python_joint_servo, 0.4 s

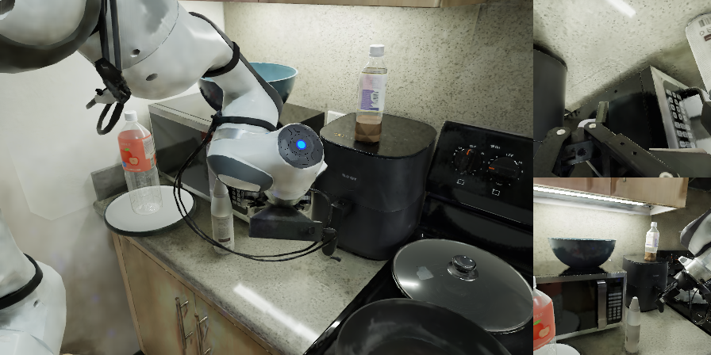R joints -34 -1 39 -140 78 152 -100, 558 94 164, 46 49 -74, -64 76 11, 84. Camera -13 -332 618, 70 54 -46, 61 -79 0
arm.servo_j([-0.602, -0.016, 0.688, -2.444, 1.367, 2.650, -1.740])
arm.gripper.move(0.084)

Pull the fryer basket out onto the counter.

arm.servo_j([-0.618, -0.006, 0.704, -2.401, 0.858, 2.842, -0.991])
arm.gripper.move(0.060)
